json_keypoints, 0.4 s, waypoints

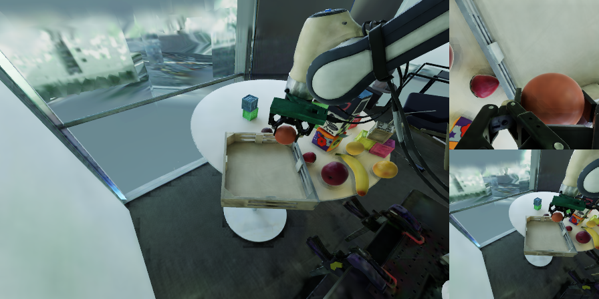R 567 10 102, 2 -3 -100, 86 50 0, 69. Camera 315 438 493, 58 -39 -72, -55 -83 0
{"arm": {"points": [565.1, 12.9, 222.1, 528.8, -12.9, 102.1, 605.8, 31.9, 102.2]}}

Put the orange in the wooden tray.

{"arm": {"points": [592.2, 21.4, 171.7, 565.0, 4.5, 51.7, 618.7, 38.8, 51.6]}}
